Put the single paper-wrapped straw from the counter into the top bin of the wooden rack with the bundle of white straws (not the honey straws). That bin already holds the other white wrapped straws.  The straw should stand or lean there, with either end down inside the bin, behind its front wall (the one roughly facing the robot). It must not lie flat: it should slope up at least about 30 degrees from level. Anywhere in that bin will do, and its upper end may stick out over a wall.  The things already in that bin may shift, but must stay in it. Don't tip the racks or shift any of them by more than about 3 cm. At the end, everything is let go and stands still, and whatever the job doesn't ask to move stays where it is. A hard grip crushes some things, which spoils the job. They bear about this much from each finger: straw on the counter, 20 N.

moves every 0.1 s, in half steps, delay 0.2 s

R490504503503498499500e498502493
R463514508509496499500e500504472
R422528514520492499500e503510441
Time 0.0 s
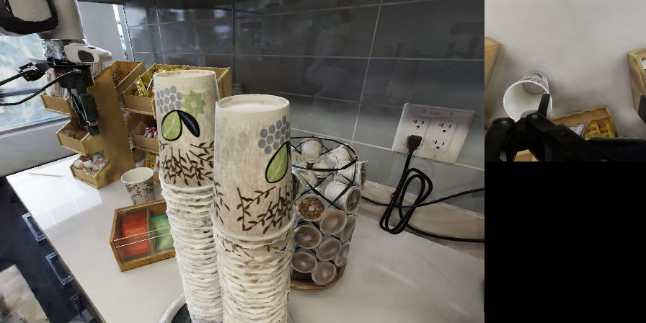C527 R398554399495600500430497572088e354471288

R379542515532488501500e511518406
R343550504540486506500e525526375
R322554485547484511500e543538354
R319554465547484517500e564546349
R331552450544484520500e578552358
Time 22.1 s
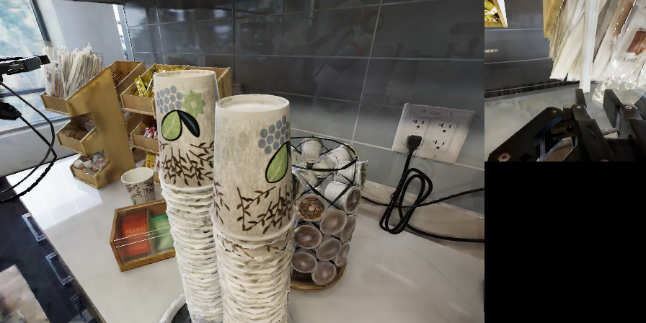C527 R365508423532490594405500532025e377483256

R489500460e479532452
R488500464e476530455
R492500465
R497500467495504496500
R499502468495504496500
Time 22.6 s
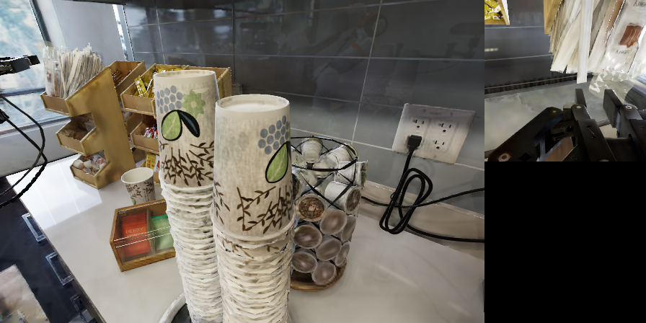C527 R363508418531490594405500531025e377487250

R502502473494504498500
R503502480494504498500
R506500485494504498500
R504500489494502498500
R506502489494502498500
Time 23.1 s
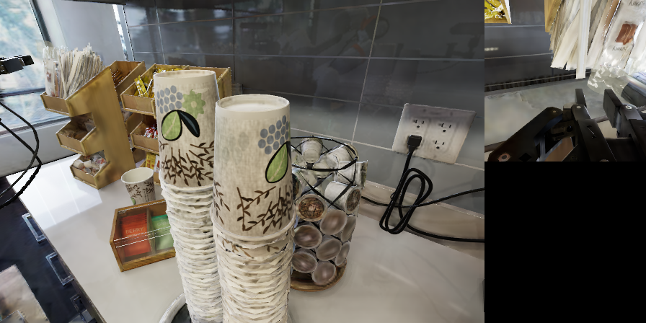C527 R362508415531490594405500532025e376490247

R505502491494502498500
R505500491
R503498492
R501500496
hold
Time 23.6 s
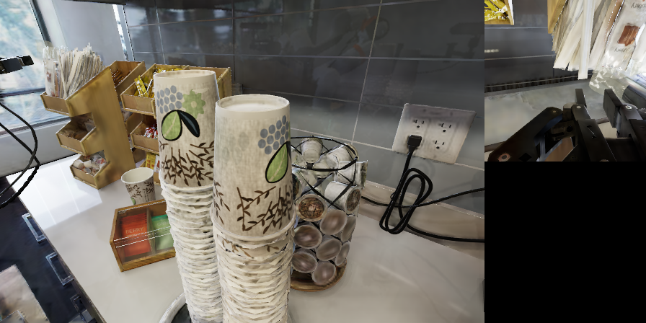C527 R363508414532491594405502532025e375491245

hold
hold
hold
hold
hold
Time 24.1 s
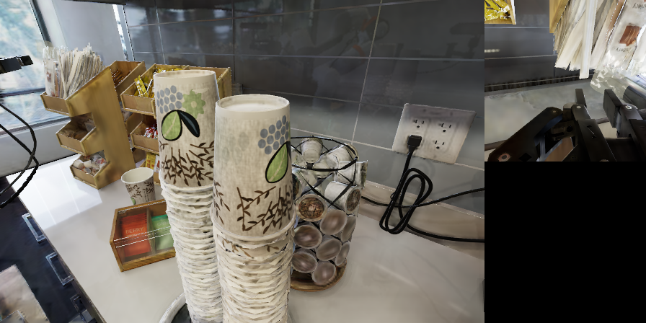C527 R363508413532492594405502532025e374492244

hold
hold
hold
hold
hold
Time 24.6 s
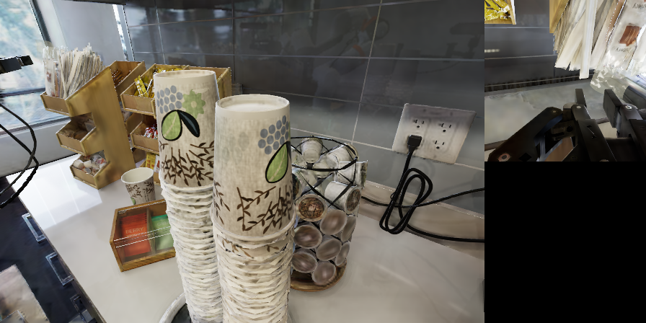C527 R363508413532492594405502532025e374492244

hold
hold
hold
hold
hold
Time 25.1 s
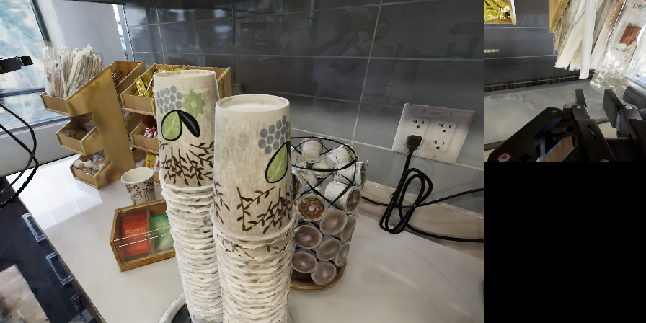C527 R363508413532492594405502532025e374492244

done
